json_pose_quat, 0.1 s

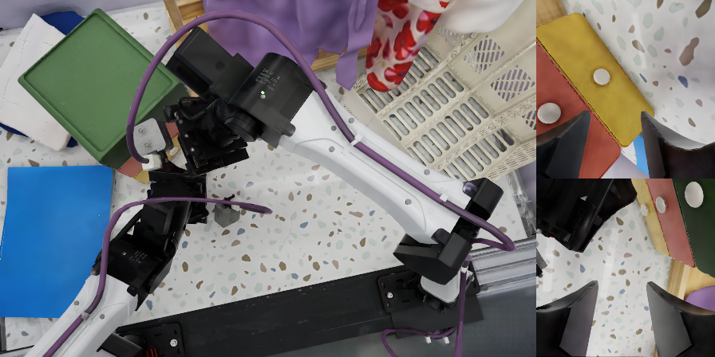R 329 60 193, 3 57 -82, 97 19 17, 53. L 313 160 80, 66 -18 -73, -70 22 -68, 53. Camera 147 -4 758, 18 -3 -98, -21 -98 0
{"right": {"position": [0.329, 0.060, 0.193], "rotation": [0.173, -0.585, -0.753, -0.246], "gripper": 0.053}, "left": {"position": [0.313, 0.160, 0.080], "rotation": [0.225, -0.552, 0.749, -0.289], "gripper": 0.053}}

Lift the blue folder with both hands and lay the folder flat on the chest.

{"right": {"gripper": 0.054}, "left": {"position": [0.280, 0.186, 0.077], "rotation": [0.194, -0.657, 0.674, -0.275], "gripper": 0.054}}
